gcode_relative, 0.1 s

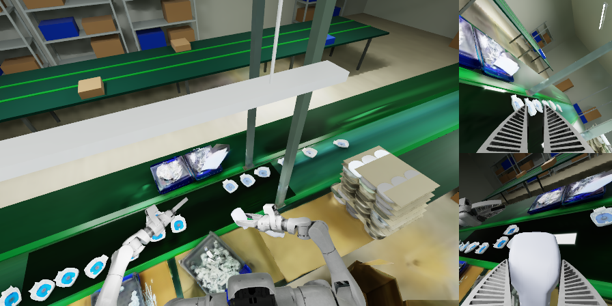R 449 -42 189, 44 77 -46, 63 -63 -46, 80. L 570 279 229, 76 -63 -18, -22 -51 83, 24. Camera -113 58 1300, 69 -5 -72, -9 -100 -2

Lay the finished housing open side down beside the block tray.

T1 G91 G1 X-6.9 Y-3.7 Z-11.9 A-3.3 B0.1 C0.5 S65.8
T2 G91 G1 X-1.1 Y11.5 Z-6.8 A1.6 B0.7 C1.1 S25.6
